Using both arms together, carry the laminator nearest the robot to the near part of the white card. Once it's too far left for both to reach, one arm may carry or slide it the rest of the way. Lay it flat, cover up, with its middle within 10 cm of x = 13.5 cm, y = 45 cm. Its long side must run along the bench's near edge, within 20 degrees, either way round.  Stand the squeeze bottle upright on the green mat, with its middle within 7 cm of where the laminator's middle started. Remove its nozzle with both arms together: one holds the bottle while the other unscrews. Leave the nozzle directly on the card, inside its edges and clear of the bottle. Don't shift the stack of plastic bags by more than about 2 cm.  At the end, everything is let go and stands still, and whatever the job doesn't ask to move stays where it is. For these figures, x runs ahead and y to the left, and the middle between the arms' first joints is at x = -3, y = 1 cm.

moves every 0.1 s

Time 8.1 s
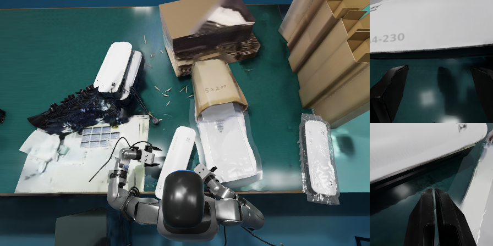C565 R512734304454554571574478564003e566709247 L467735315580560505480534408065e428704267

L501498501
L501499501
hold
hold
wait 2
R488510500499496501500 L504509499497502499500
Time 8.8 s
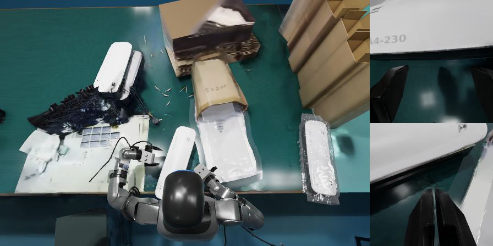C565 R511734304454554571573478564003e566710247 L467734315581559504480534408065e428704267

R476519500499492502500 L508518497495505498500
R473524498498491502500 L509522496494506498500
R479521499499494500500 L506521495496504500500
R483518500499496500500 L506518495497502501500
R484510501500497501500 L508512495499502501500e500498502
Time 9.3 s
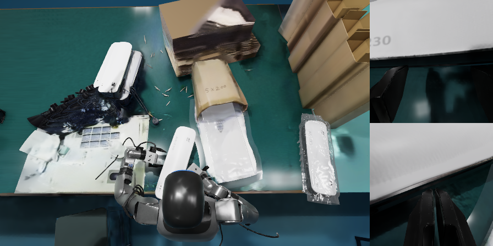C565 R502742305446554565568482571003e562713251 L472741314583555497477530407065e432708271

R485504500501497502500 L510508495500502500500e498497501
R484496499502497504500 L512502494501503498500
R481491499502496507500 L516498494501504496500
R480482500502496508500 L515489495502504496500
R477474500503495509505 L516480495502504495500
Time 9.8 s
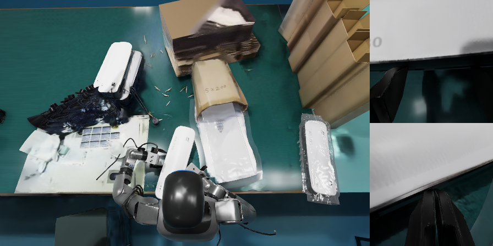C565 R500743305448554566568480571001e560714252 L473742314582558496476529407065e431706271

R478463500504495510505 L517472496503505493500
R478453500505494512505 L518466498503505492500
R479456501506495513505 L517473500504504492500
R478466500505495513505 L516481499504504492500
R477473499505494513505 L516488498503504493500
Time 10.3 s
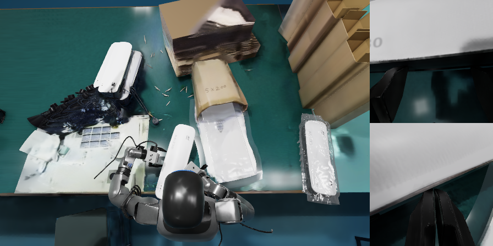C565 R501738305449555566568479570001e559715254 L473736313582557496475529407065e429703270

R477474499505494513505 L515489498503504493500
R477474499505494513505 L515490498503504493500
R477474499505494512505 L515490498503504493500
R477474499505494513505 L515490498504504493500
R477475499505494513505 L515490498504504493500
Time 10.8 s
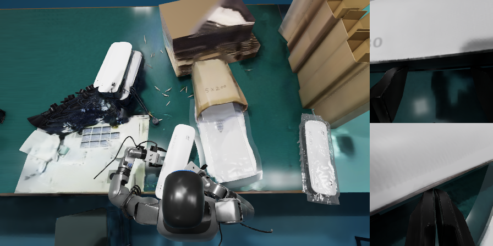C565 R501738305449555566568479570001e559715254 L473736313582557496476528407065e429703270

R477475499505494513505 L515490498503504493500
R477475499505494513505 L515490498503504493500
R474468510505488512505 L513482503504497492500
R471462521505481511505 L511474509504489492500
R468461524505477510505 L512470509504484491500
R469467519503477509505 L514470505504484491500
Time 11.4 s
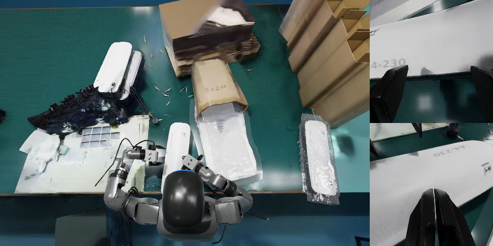C565 R492727312431546556553480582002e559713266 L474730316584553510491532406065e425700265

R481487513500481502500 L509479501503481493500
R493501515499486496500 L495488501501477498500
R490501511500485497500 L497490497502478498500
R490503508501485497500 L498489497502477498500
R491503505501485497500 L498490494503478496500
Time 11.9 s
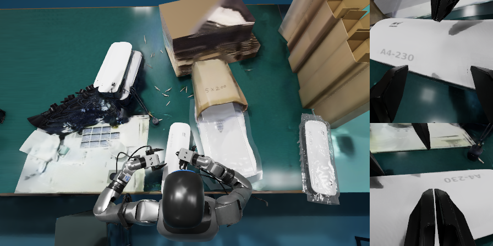C565 R486725316420548536530480593002e558708277 L472727314578550538525531408065e421694253

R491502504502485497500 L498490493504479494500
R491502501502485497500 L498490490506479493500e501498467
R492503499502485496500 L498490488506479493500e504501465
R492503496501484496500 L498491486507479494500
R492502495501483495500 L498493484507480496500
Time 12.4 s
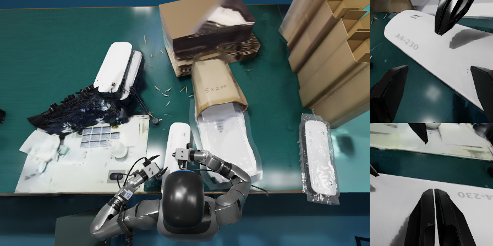C565 R482726314416551517507479597002e557704282 L471725308566541563556528422065e422692240

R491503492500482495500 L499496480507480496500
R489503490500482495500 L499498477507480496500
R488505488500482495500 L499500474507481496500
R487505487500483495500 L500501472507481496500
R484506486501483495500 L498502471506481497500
